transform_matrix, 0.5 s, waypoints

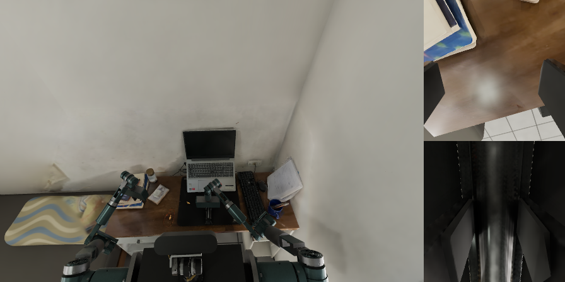R 468 -41 28, 8 0 -100, -4 -100 -1, 28. L 491 402 136, 0 0 -100, -34 -94 0, 62. Camera -105 -67 1266, 70 -1 -71, -3 -100 -2
right matrix: 0.996 -0.036 0.077 0.468 -0.036 -0.999 0.002 -0.041 0.077 -0.005 -0.997 0.028; gripper: 0.028
left matrix: 0.940 -0.342 -0.004 0.491 -0.342 -0.940 0.000 0.402 -0.004 0.002 -1.000 0.136; gripper: 0.062

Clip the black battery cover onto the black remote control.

right matrix: 0.999 -0.036 0.016 0.468 -0.036 -0.999 0.002 -0.039 0.016 -0.003 -1.000 0.021; gripper: 0.021
left matrix: 0.939 -0.343 -0.005 0.491 -0.343 -0.939 0.000 0.402 -0.004 0.002 -1.000 0.136
